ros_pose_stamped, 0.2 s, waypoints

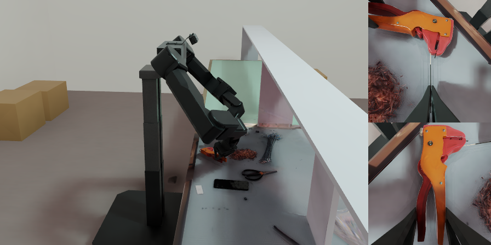R 355 -136 37, -33 35 -88, 73 68 0, 41. L 359 28 39, -36 -45 -82, -79 61 1, 2. Base. Camera 339 -1732 798, -9 93 -34, 99 10 0
right_pose: {position: {x: 0.3548, y: -0.1363, z: 0.0374}, orientation: {x: -0.387, y: -0.888, z: -0.100, w: 0.228}}
right_gripper: {position: 0.0407}
left_pose: {position: {x: 0.3595, y: 0.0275, z: 0.0393}, orientation: {x: 0.421, y: -0.855, z: 0.128, w: 0.275}}
left_gripper: {position: 0.0015}
base: {forward: 0.0000, left: 0.0000, turn_left: 0.000}

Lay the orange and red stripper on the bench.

right_pose: {position: {x: 0.3535, y: -0.1199, z: 0.0391}, orientation: {x: -0.452, y: -0.856, z: -0.120, w: 0.221}}
right_gripper: {position: 0.0000}
left_pose: {position: {x: 0.3813, y: 0.0338, z: 0.0484}, orientation: {x: 0.456, y: -0.835, z: 0.144, w: 0.271}}
left_gripper: {position: 0.0000}
